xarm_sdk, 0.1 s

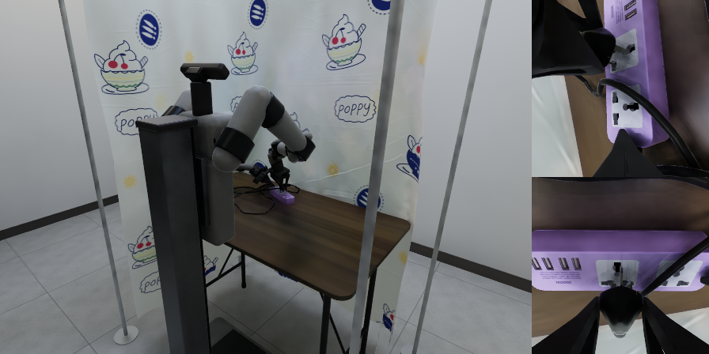R 512 81 65, 27 -11 -96, 39 92 0, 33. L 532 155 42, 28 -77 -58, -65 29 -70, 0. Camera -645 -751 628, 73 59 -34, 63 -78 0
right.set_servo_cartesian([511.5, 81.1, 64.8, 179.8, 17.0, 156.8])
right.set_gripper_position(310)
left.set_servo_cartesian([531.8, 155.3, 42.3, -129.6, -25.0, -141.0])
left.set_gripper_position(0)

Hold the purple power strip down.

right.set_servo_cartesian([511.5, 77.5, 66.8, 180.5, 20.1, 156.5])
right.set_gripper_position(5)
left.set_servo_cartesian([528.0, 154.3, 37.5, -130.8, -25.1, -141.1])
